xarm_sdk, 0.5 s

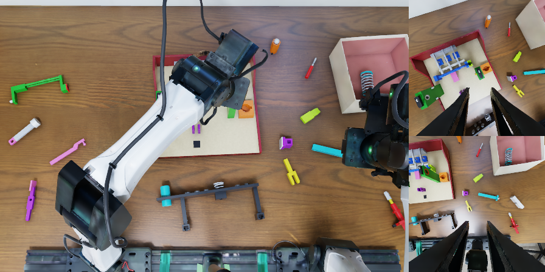R 219 -267 269, 36 -2 -93, -7 -100 0, 31. L 372 -30 209, 42 -22 -88, -36 -93 6, 35. Camera 24 27 900, 32 0 -95, 0 -100 0
right.set_servo_cartesian([219.5, -267.3, 268.7, -180.0, -21.1, -4.0])
right.set_gripper_position(286)
left.set_servo_cartesian([372.4, -29.5, 208.8, 176.0, -28.3, -19.4])
left.set_gripper_position(327)

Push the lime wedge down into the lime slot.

right.set_servo_cartesian([219.7, -267.4, 268.7, -180.1, -21.1, -4.0])
right.set_gripper_position(278)
left.set_servo_cartesian([351.9, -164.5, 148.7, 176.9, -40.4, -48.6])
